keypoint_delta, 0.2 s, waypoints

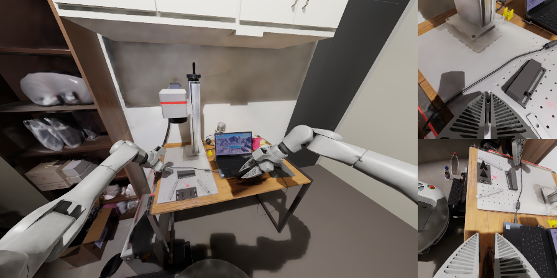R 190 495 478, -55 82 19, -16 -33 93, 27. L -266 595 613, 31 82 48, 81 3 -58, 7. Base. Camera 656, 0 50 87, 100 0 0

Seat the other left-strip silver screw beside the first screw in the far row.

R500500500501501496499499504 L499506508495501504501502498
